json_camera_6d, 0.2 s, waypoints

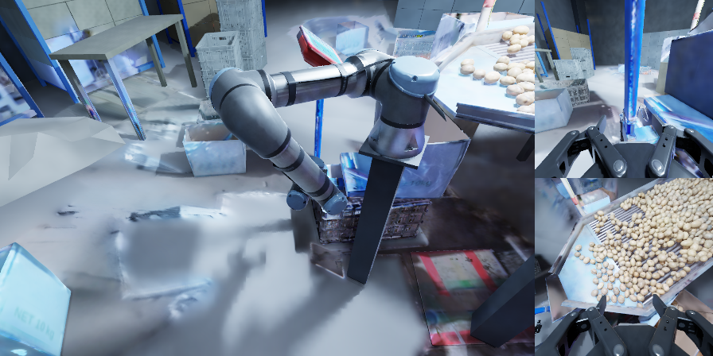R 1010 -458 520, 32 38 87, 85 29 -43, 88. L 198 -55 1223, 31 -44 84, 95 13 -28, 87. Camera 503, -8 -74 -66
{"right": {"position": [1.010, -0.458, 0.520], "rotation": [0.414, -0.880, 0.232, 0.854, 0.287, -0.434], "gripper": 0.088}, "left": {"position": [0.198, -0.055, 1.223], "rotation": [-0.013, -0.890, -0.456, 0.951, 0.130, -0.280], "gripper": 0.087}}

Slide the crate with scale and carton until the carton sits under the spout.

{"right": {"position": [1.010, -0.458, 0.520], "rotation": [0.414, -0.880, 0.232, 0.854, 0.287, -0.434], "gripper": 0.088}, "left": {"position": [0.177, -0.046, 1.204], "rotation": [0.009, -0.886, -0.463, 0.925, 0.184, -0.334], "gripper": 0.087}}
